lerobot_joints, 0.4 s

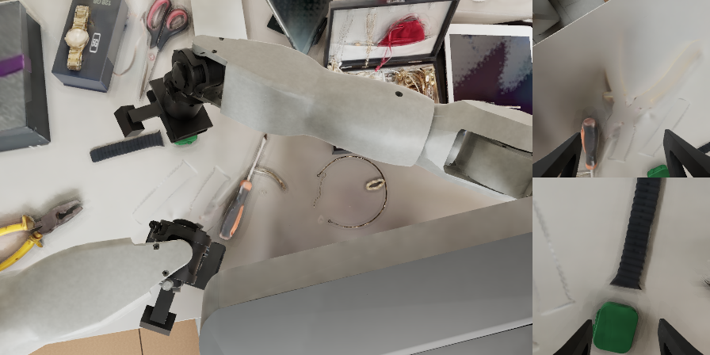R joints -36 -16 66 87 21 -41 66, 472 158 59, -4 38 -92, 97 22 5, 48. L joints 45 62 -92 -139 -54 -39 84, 237 172 128, 5 10 -99, 52 85 11, 63. Camera 161 60 992, 19 -5 -98, -23 -97 0
{"right_j1.pos": -36.0, "right_j2.pos": -16.5, "right_j3.pos": 65.6, "right_j4.pos": 87.4, "right_j5.pos": 21.4, "right_j6.pos": -41.3, "right_j7.pos": 66.0, "right_grip.pos": 53, "left_j1.pos": 45.4, "left_j2.pos": 62.5, "left_j3.pos": -92.2, "left_j4.pos": -139.4, "left_j5.pos": -53.7, "left_j6.pos": -39.3, "left_j7.pos": 83.5, "left_grip.pos": 70}

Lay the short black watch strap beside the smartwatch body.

{"right_j1.pos": -40.1, "right_j2.pos": -22.1, "right_j3.pos": 69.8, "right_j4.pos": 90.8, "right_j5.pos": 26.9, "right_j6.pos": -41.2, "right_j7.pos": 72.3, "right_grip.pos": 54, "left_j1.pos": 45.4, "left_j2.pos": 62.5, "left_j3.pos": -92.2, "left_j4.pos": -139.4, "left_j5.pos": -53.7, "left_j6.pos": -39.3, "left_j7.pos": 83.5, "left_grip.pos": 72}
